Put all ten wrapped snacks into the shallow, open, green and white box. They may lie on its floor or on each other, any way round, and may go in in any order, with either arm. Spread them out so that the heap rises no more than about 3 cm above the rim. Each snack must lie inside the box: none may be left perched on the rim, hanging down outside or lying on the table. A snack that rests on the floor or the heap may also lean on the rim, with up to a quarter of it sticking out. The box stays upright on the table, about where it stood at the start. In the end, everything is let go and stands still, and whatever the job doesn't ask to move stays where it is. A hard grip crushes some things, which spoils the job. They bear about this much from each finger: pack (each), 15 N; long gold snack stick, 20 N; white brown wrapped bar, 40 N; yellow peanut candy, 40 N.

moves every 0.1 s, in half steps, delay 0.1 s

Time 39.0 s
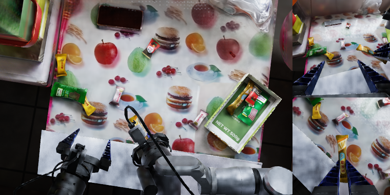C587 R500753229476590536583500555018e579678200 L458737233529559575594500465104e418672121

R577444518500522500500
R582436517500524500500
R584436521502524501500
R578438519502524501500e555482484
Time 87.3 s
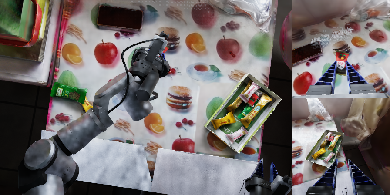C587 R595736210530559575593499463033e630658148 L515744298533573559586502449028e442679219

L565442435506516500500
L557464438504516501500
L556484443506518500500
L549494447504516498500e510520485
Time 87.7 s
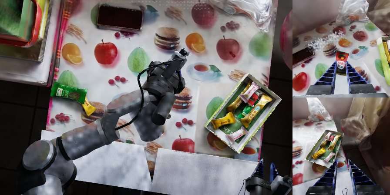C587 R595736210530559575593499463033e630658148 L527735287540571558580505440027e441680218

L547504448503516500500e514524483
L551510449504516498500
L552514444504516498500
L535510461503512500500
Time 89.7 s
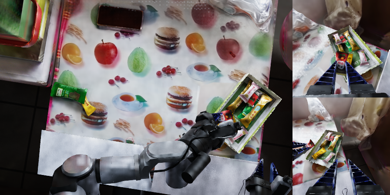C587 R595736210530559575593499463033e630658148 L568749242567562541543513411027e457693205

L523522472501510498500
L526528472503510500500
L526530469503508500500
L521524476501508498500e516498500
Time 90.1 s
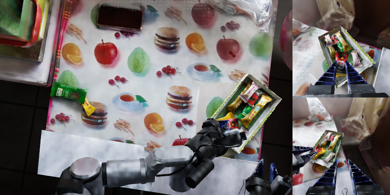C587 R595736210530559575593499463033e630658148 L573753237570560538538514409027e461694203

L511516483e508494509
L505514494
L504518498
L503518497
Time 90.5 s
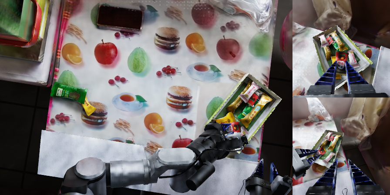C587 R595736210530559575593499463033e630658148 L574757235571560537536514408027e463694203

L503516497
L503512497
L502512494
L501512496
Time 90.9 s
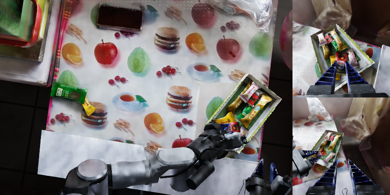C587 R595736210530559575593499463033e630658148 L575759235571560537536514408027e464695202

L504512495e506494508
L503506497e505492512
L503502500503502500514
L500502500502500501513
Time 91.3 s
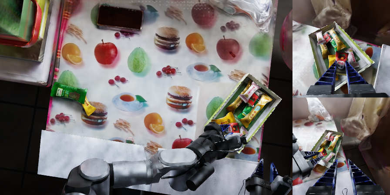C587 R595736210530559575593499463033e630658148 L575761234571560537536514408031e464694202

L498504499500500500508
hold
hold
hold
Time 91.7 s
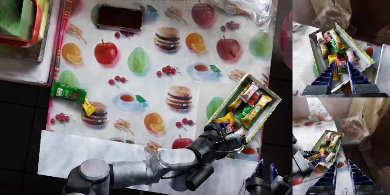C587 R595736210530559575593499463033e630658148 L575761234571560537536514408039e464694203

hold
L499478502
L496456502
L474438507500488500525
L449432514499478502525
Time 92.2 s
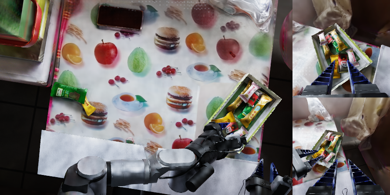C587 R595736210530559575593499463033e630658148 L572755236569561540540514409049e460694204

L427430515497472500514
L418428520497468500500
L412430518496466502500
L414428519496466499500
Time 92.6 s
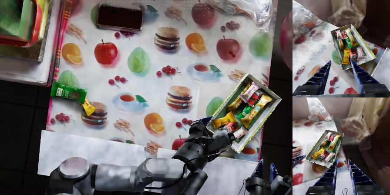C587 R595736210530559575593499463033e630658148 L554741240556563553559514421063e451694203

L412430520496466499500
L412432520496466502500
L424450519497466500500
L433472517496464499500
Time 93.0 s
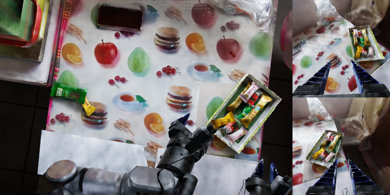C587 R595736210530559575593499463033e630658148 L536729245541565564577512438063e446695200

L432494516494464500500e501518467
L433500514496464499500e502520463
L458504506496478499500
L460506508496478499500
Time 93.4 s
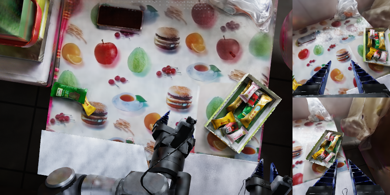C587 R595736210530559575593499463033e630658148 L523729247525568569589511457063e445698195

L443508515496468499500
L460508508497478500500
L460510508497476500500e508512475
L442514514494466500500e510514467
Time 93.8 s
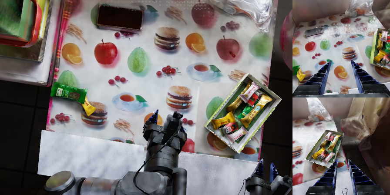C587 R595736210530559575593499463033e630658148 L514730250512569572596510474063e446699192

L457514508494478500500
L458512509496478499500
L442516514495466496500
L457512511496476499500
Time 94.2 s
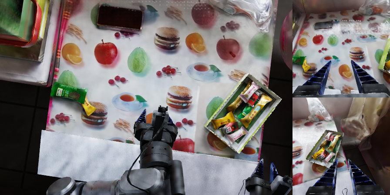C587 R595736210530559575593499463033e630658148 L503733252498571570600508495063e447701187

L458512509497478500500e509508476
L443516512497468497500e513510472
L458516506496476499500
L457512508496476499500
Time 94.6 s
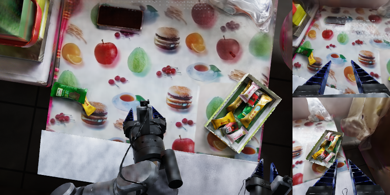C587 R595736210530559575593499463033e630658148 L494736254486573567599508512063e448702184

L443514512495468496500
L455512510498478499500
L458512509498478499500
L443516512495468496500
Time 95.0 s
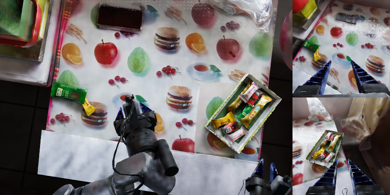C587 R595736210530559575593499463033e630658148 L485738256476574562596507529063e449702183

L457512508496476499500e512504492
L457512508497476497500e514504493
L444518510497468495500
L457512511497476497500
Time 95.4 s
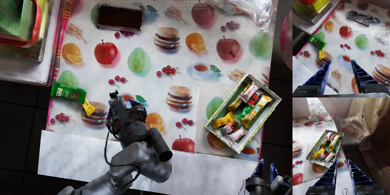C587 R595736210530559575593499463033e630658148 L473741259465576554587505549063e450703183

L460512508497476497500
L446516512498468496500
L458512509498478499500
L460510511498478496500
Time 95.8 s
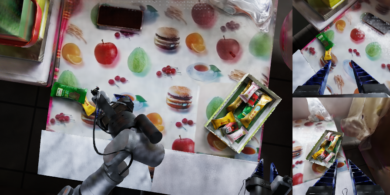C587 R595736210530559575593499463033e630658148 L464744260457578546578505563063e451702184

L444514513500468494500
L458510509500476497500
L461512509498478496500
L446516515498468496500e492490528
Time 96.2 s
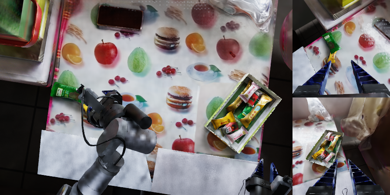C587 R595736210530559575593499463033e630658148 L455746262453580538565503576063e451702186

L457510511500476497500e489492525
L458508509500478497500
L446516512500468494500
L458510512500478497500
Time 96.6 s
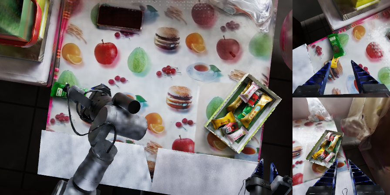C587 R595736210530559575593499463033e630658148 L445749265448581527547502588063e450700190

L467510509500480497500
L464514509500476497500
L460514511500478497500e488488524
L476510506500488497500e485490518
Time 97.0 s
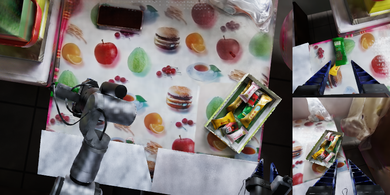C587 R595736210530559575593499463033e630658148 L437752266446582518534501594063e450699194

L481510505501490498500
L485514506501490498500
L483512504500492500500
L488510505498494499500
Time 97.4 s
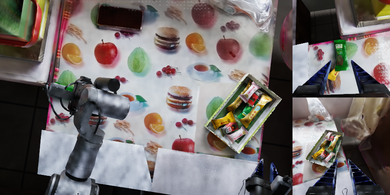C587 R595736210530559575593499463033e630658148 L434754267445582515528501596063e448698196

L491508505500494497500
L492506504501494498500
L493506502
L492506504500496500500e487494510
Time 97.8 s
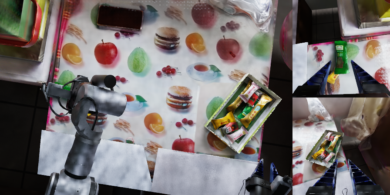C587 R595736210530559575593499463033e630658148 L432756267446583513524500597063e448697198

L492504504500494500500e485492511
L495502503
hold
hold
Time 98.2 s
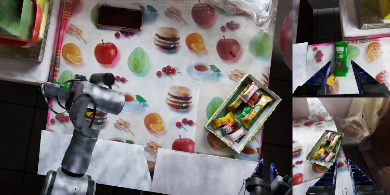C587 R595736210530559575593499463033e630658148 L431757268445583511521501598063e446696199

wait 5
L493522502
L487546503
L488550498
L493544496
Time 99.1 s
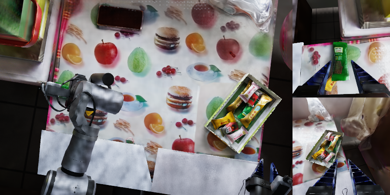C587 R595736210530559575593499463033e630658148 L429764269445583512522500598063e447696199

L498528499500500500495
L501518498500500500495
L501508498500500500492e492496504
L501502498498500499492e490496502
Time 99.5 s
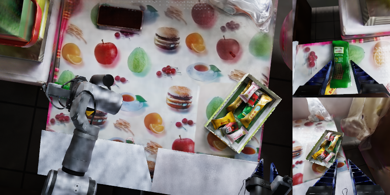C587 R595736210530559575593499463033e630658148 L429768268446583512521500598057e447696199

L497498500500500500492
L501500498500500500492
L501500498500500500492
L501500498500500500492
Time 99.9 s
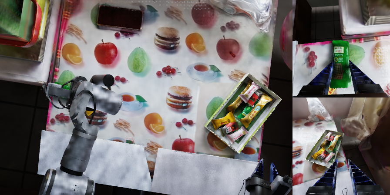C587 R595736210530559575593499463033e630658148 L429768269446583512522500598045e446696200

L501500498500500500492
L501500498500500500492
L500500500500500500492
L500500500500500500495
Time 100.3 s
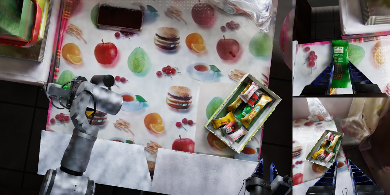C587 R595736210530559575593499463033e630658148 L429768268446583512522500598042e446696200

L500500500500500500495
L500482500500500500506
L500464500
L499434504
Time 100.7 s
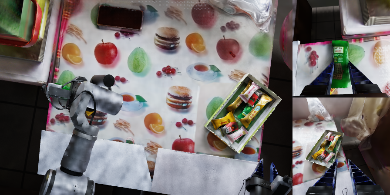C587 R595736210530559575593499463033e630658148 L429764268446583512522500598042e445696199

L499412502
L499440504
L500482506
hold
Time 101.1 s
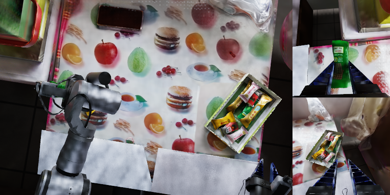C587 R595736210530559575593499463033e630658148 L429753268446583512522500598042e444695199

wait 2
L527480496503508500500
L556460492504518501500
L584446490506526500500
L593438489506528500500
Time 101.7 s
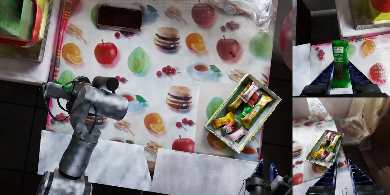C587 R595736210530559575593499463033e630658148 L438746267446582521534499594042e448697197

L559466489504512495500
L515490497
L497500497
hold
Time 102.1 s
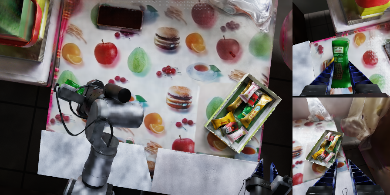C587 R595736210530559575593499463033e630658148 L446742266449582525539496592042e459700191

hold
L530498499503514500500
L559496498506530500500
L548496499503522500500
L547496497503522500500e481504492
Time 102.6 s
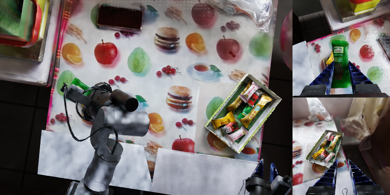C587 R595736210530559575593499463033e630658148 L453741266452582533550495586042e458701188

L564494499506530500500e475504489
L549496497506524500500
L549496497506524500500
L562496497506532500500
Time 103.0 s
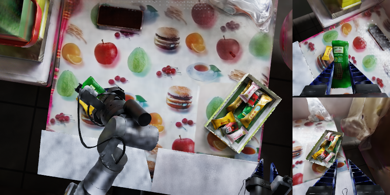C587 R595736210530559575593499463033e630658148 L464740265460580543565492576042e455702186

L552498497504524498500e480500499
L551498496504524498500e473498504
L562494497506532500500
L552498497504526498500
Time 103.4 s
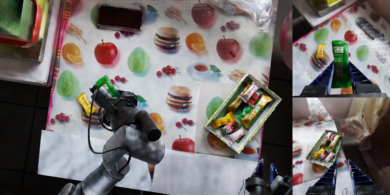C587 R595736210530559575593499463033e630658148 L476740264471579553579488560042e452702185

L549500494504524498500
L563500493507532498500
L550502493504524498500e481496507
L549502492503524497500e478494513
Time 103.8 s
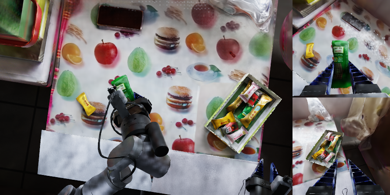C587 R595736210530559575593499463033e630658148 L486740263482578560588486545042e451702184

L563498493504532498500
L550500493504524498500
L550502493504524498500
L563504490505532497500
